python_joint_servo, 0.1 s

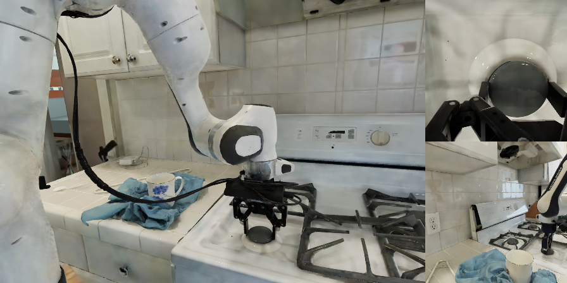R joints -17 15 0 -138 -1 154 -33, 476 -140 -15, 0 0 -100, -31 95 0, 68. Camera -29 -453 377, 72 66 -22, 67 -74 -6
arm.servo_j([-0.295, 0.260, 0.006, -2.410, -0.017, 2.679, -0.574])
arm.gripper.move(0.068)

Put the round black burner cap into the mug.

arm.servo_j([-0.287, 0.134, 0.020, -2.429, -0.013, 2.565, -0.554])
arm.gripper.move(0.027)
